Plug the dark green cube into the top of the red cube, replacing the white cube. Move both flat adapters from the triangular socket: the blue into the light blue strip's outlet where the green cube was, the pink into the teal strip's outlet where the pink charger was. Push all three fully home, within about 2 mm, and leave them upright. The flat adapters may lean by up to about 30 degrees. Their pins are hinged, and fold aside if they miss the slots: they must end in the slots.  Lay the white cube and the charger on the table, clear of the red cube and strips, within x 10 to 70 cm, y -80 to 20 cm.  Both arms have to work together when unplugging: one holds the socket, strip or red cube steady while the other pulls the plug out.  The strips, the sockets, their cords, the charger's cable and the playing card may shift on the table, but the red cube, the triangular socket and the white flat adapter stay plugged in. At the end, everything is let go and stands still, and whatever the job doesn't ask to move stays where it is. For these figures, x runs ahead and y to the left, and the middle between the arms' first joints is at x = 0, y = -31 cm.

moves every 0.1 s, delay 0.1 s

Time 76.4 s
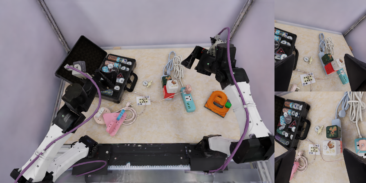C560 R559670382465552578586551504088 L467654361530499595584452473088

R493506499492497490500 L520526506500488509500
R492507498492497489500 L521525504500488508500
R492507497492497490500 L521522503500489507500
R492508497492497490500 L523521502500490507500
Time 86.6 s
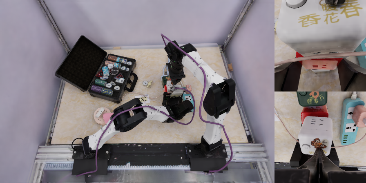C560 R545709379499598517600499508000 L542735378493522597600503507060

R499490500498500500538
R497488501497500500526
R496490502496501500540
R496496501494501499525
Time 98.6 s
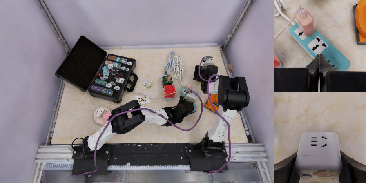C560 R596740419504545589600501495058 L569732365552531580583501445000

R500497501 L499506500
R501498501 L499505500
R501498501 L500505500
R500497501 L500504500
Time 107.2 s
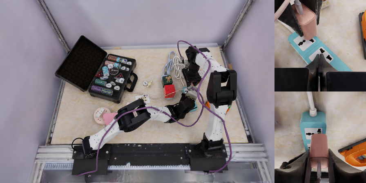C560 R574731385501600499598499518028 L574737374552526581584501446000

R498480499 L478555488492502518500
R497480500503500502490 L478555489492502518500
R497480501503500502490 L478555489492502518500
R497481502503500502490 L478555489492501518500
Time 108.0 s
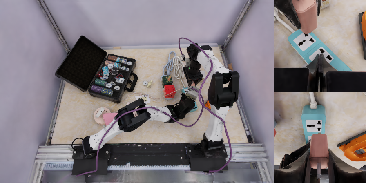C560 R574725384501600501598499518028 L574737374552526581584501446000

R498504500 L478555488492502518500
R498504501 L478555489492501518500
R498504501 L478555489492502518500
R499504501 L478555489492502518500
R499503501 L478555488492502518500
R499503501 L478555488492502518500
R499503500 L478555488492501518500
R499503500 L478555488492501518500
R499503500 L478555488492501518500
R500503500 L477555489492501518500
R500503500 L477556490492501518500
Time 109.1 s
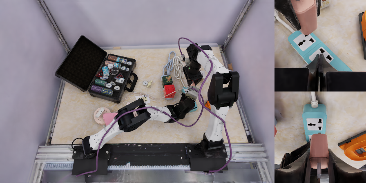C560 R574725384501600500598499519028 L574737374552526581584501446000

R500503500 L477555490492501518500
R500502500 L477555489492501518500
L478555489492502518500
L478555488492502518500
L478555489492502518500
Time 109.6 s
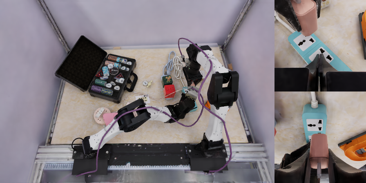C560 R574726384501600500598499519028 L574737374552526581584501446000

R500492500 L483541491494501514500
R500485500 L487527493495501510500
R500486500 L492513496497500506500
R501491497 L497499498499500502500
R501497494 L489495486
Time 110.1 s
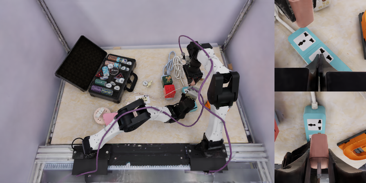C560 R574722386501600502598499519028 L574737374552526581584501446000

R501499494 L481490475498500503500
R501499495 L476489471498500503500
R501499496 L470482469497499502500
R501500497 L468476470496499499500
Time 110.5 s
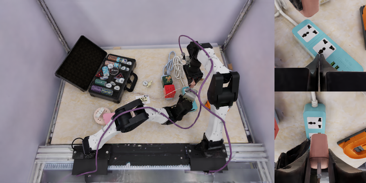C560 R574722385501600501598499519028 L569737369552529581584502445000

R501500498 L469474476496498498500
R496498492505499502490 L473452489495498489500
R492497487509498504490 L476432499495498481500
R489495482513497505490 L472430503493498479500
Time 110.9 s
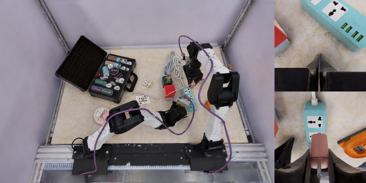C560 R574723383501600499598499519028 L556744360549542576582507443000

R486486488519496506490 L470429507492497477500
R484483495523496507490 L469433510492497477500
R484486496523496508490 L467439507491497479500
R488491501518498506490 L480447504494498481500
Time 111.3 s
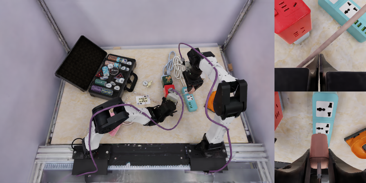C560 R571721374496599510597502522028 L543735360552545572583493445000

R488493501518498506490 L481447503494499482500
R486493501519497506490 L478448503494499482500
R484493494520497507490 L468449503492499482500
R486490498517497506490 L477449506496498483500
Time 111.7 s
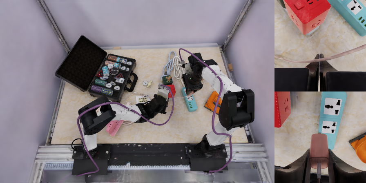C560 R568721370491597521597503526028 L534730359555550567582481446000

R484489501520498507490 L478447507496498482500
R482491501521498508490 L477451504495500482500
R481495495521497508490 L470455503493500483500
R475493494524496510490 L467452512491499481514
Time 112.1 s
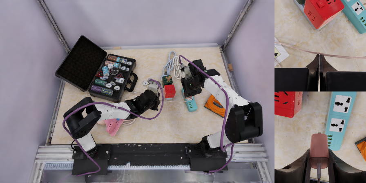C560 R564720365486593533595504530028 L524725360558552563581470450000

R470492497528496511490 L471451517489500480505
R464497499528496512490 L479460524486501479507
R462499502528497512490 L485468529484503479500
R461501509528499512490 L499472535484504478508
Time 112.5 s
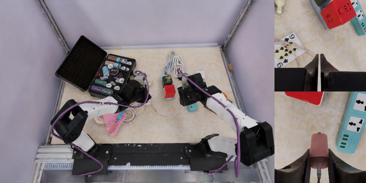C560 R556722356475584547592506539028 L511721367561555557579453460004

R462502513528500511490 L511472541486504478505
R468498516525502510490 L516473534490505481500
R466496518526503511490 L517473534491504481505
R464494518528503512490 L517471538491504481505
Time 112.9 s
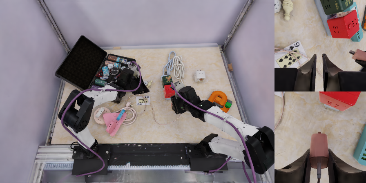C560 R546728352466575557589505546028 L510723377568557545572436472010

R467493517526503512490 L515469538494502483500
R465494515526503513490 L513473541493502483506
R463493517527504515490 L512474540492502483506
R466492516525504514490 L512472537494502484500
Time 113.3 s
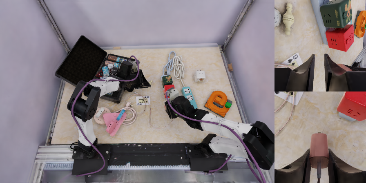C560 R536733351460563566586502551028 L512725388575555536564425482017

R468491515524504515490 L511475541493502484506
R469484518524505516490 L511475540491502484506
R473481517522505516490 L512472537494502485500
R479485515519505515490 L516479533493502486500
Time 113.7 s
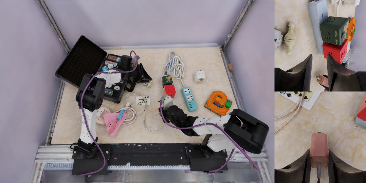C560 R528740349455553572584498554028 L514727400581551529555417493025

R485485516517505515490 L518483525493502487500
R489487516514505513490 L521482523495502487500
R493489512511504511490 L519483517496501489500
R498491508509504508490 L518481512499501490500
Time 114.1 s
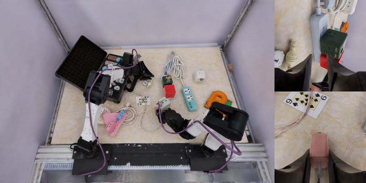C560 R523741351452542577585499553028 L518732406585548522548412505025

R500493506507503506490 L518476511502501491500
R502495505506503504490 L517473513504500491500
R503496504505503503490 L517471512506500492500
R504497504504502502490 L518471512507501492500
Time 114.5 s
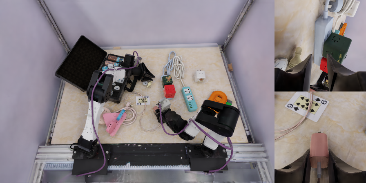C560 R522741352451538579585501552028 L520736407586547519545412513025

R504499503504502502490 L518472511507501492500
R505500502503502501490 L518474510506501492500
R505501502503502501490 L517476509506501493500
R506501501 L514476507505501494500
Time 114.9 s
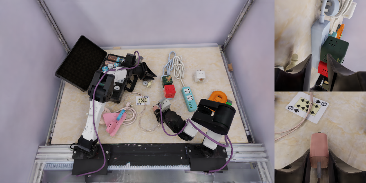C560 R521741353451535580586502552028 L522736409588544518543410513025

R507501501 L511477506505501495500
R507501500 L509477505505501495500
R507501500 L508477505505500495500
R507501500 L508477504505500495500
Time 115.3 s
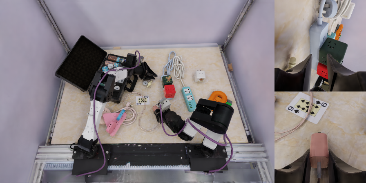C560 R521741353451534580586502552028 L524736410588543518542410512025

R507501500 L508477504505500496500
R506501501 L508479504505501496500
R504501501 L506480504506501497500
R503501501 L505481504506501497500
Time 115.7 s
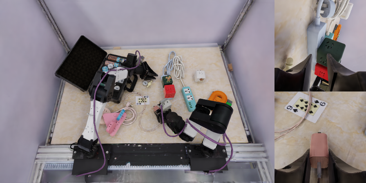C560 R522741353451534581586502551028 L525735410589542518540409514025

R502501501 L502484505505500498500
L501486504504500498500
L500488503503500499500
L500489502
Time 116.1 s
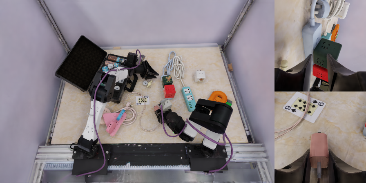C560 R523741353452533581586501550028 L526733410590540519539408511025

L500491501
L499492501
L499493501
L499495501
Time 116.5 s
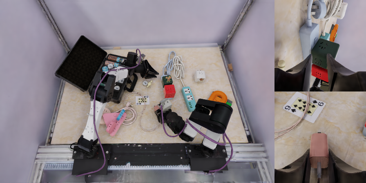C560 R523741353452533581586501550028 L526732411590539519538408510025

hold
L499502500
L499504499
L499504499
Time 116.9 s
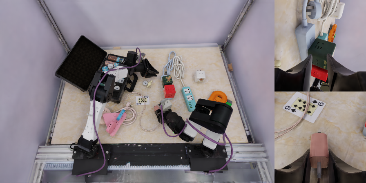C560 R523741353452533581586501550028 L526730411590539520538408508025

L499504499
L499504499
L499503499
L499503500
L499503500
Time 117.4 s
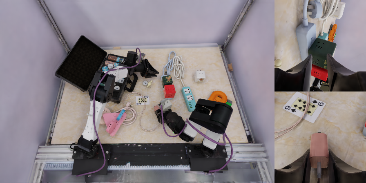C560 R523741353452533581586501550028 L526730411590539520538408509025

R500499500 L511505500
L523506501500501502500
R500498500500500500539 L535508501
R500498500500500499539 L542516501498501504500
R500498500500500500536 L535533498494499505500
R497492502501500503500 L524544499491498507500
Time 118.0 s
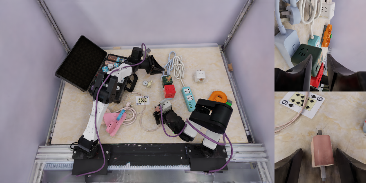C560 R524744353453537581586499550064 L536723412592535518536407500025

R496475501498502503500 L510547500490496507500
R497460499494503501500 L503542503492496505500
R497455499492504501500 L500536503494496504500
R499456500488506499500 L501535503495496503500
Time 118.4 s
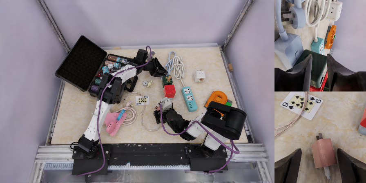C560 R524736353454537581587501549066 L540729411591539516539408504025

R507474497481506492500 L501537503496496503500
R511494494482505489500 L501535503496496503500
R516492506480506490500 L501533502496497503500
R519493517478507491500 L501530501496497502500
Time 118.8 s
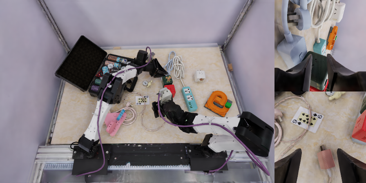C560 R523723354459546579589503545066 L540732411590540517540408505025

R513493517482506495500 L501528501496497502500
R508490520482505497508 L501527501496497502500
R507496519480503497508 L501528501496497502500
R505497519482503497507 L500526500496498503500
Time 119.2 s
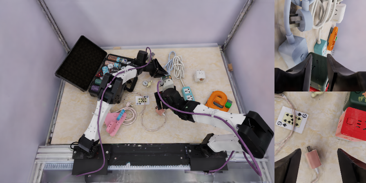C560 R529720362471561573593501536070 L540733412590540517540408505025

R507489527483505499505 L500519499497498502500
R507489526482504498505 L500508499
R503490522483502499500 L500506499
R506489527483504499505 L499506498
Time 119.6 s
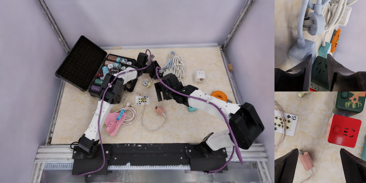C560 R533717371480574564596502529077 L540737412589541518540409508025

R509490526481504498505 L499506498
R505491521484502498500 L499506498
R506491525483503498505 L499506498
R510493524481504497500 L499506497
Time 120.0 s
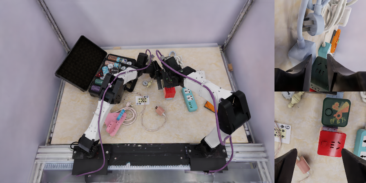C560 R536714382487584553598502521082 L541737412590541518540409507025

R507494520484503498500 L499505497
R504502519486502498500 L499505497
R505509511486501498500 L499505497
R502509514488502499500 L499505497
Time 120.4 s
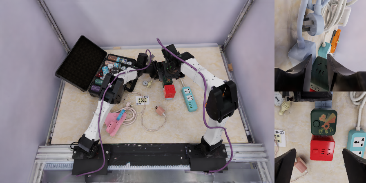C560 R540713390494591541599500515086 L541737412590540519540408507025

R499510515491501500500 L499505497
R499510510493501501500 L499505497
R498507509495501502500 L499505497
R496505509497500502500 L499505497
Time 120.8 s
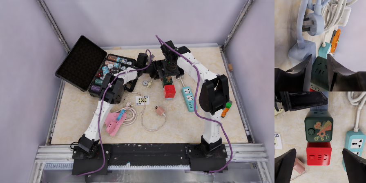C560 R541717394498595533599498513086 L541737412590540519540408507025

R495505510498500503500 L499505497
R495505510498500503500 L499505497
R495505511498501503500 L499505497
R495505511499501503500 L499505497
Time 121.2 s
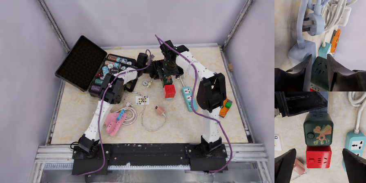C560 R541719396499595530599497513086 L541737412590540519540408507025

R495503509 L499505497
R496501506500500503500 L499505497
R495498506500500503500 L499505497
R495498506501500503500 L499505497
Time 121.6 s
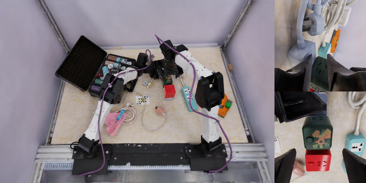C560 R541720397499596528599497513086 L541737412590540519540408507025

R495498506501500503500 L499505497
R495500505500500503500 L499505497
R495500505501500503500 L499505497
R496500504 L499505497
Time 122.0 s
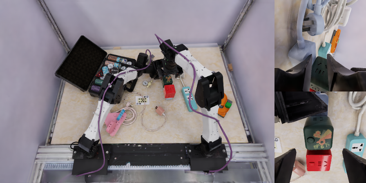C560 R540720397498596528599498513086 L541737412590540519540408507025

R498500502 L499505497
R499499502 L499505497
R499499502 L499505497
L499505497
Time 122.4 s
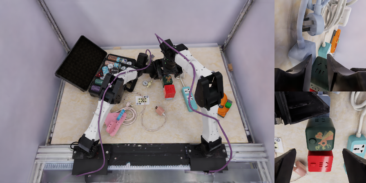C560 R540720398497596528599499513086 L541737412590540519540408507025

L499505497
L499505497
L499505497
L499505497
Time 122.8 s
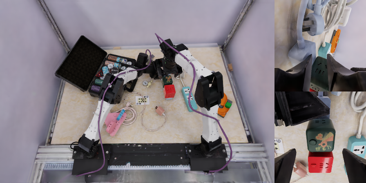C560 R539720398496596529599500513086 L541737412590540519540408507025

L499505497
R502509499 L497514495496500504500
R503519500 L495523494494499506500
R504526499 L493530492493499507500
R503524500 L492535491492499508500
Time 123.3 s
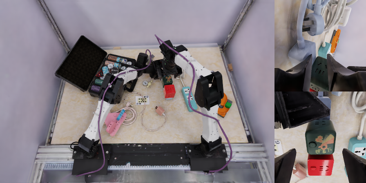C560 R540723398497596528599499513086 L541737412590540519540408507025

R500518502 L491539490491498509500
R499510504 L491539490491498509500
R499508503 L490543490490498510500
R500508502 L490544490490498511500
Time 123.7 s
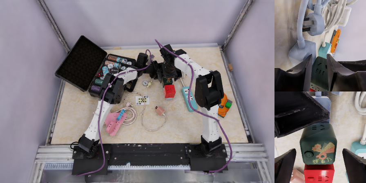C560 R540729398497596528599499512086 L541737412590540519540408507024

R500510500 L489547489489498511500
R501511499 L488551488488498512500
R501510499 L487554487488497513500
R500510499 L487556486487497513500
